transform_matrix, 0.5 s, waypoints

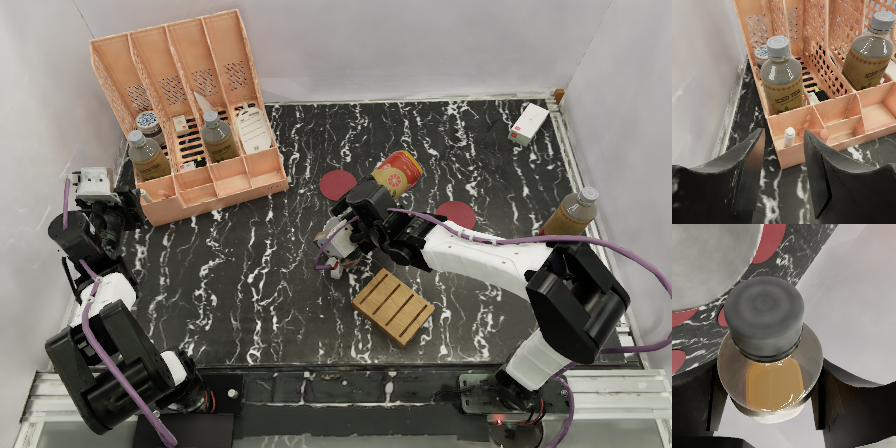R 353 -45 153, 72 30 -62, 41 54 74, 67. L 348 435 190, 100 3 -7, 3 -100 -6, 34. Camera -178 -3 938, 51 3 -86, 0 -100 -3
right matrix: -0.557 0.406 0.724 0.353 0.786 0.540 0.302 -0.045 -0.269 0.737 -0.620 0.153; gripper: 0.067
left matrix: 0.070 0.027 0.997 0.348 -0.062 -0.998 0.032 0.435 0.996 -0.064 -0.068 0.190; gripper: 0.034

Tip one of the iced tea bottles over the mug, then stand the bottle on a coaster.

right matrix: -0.541 0.391 0.744 0.354 0.779 0.567 0.268 -0.046 -0.318 0.725 -0.612 0.161; gripper: 0.026
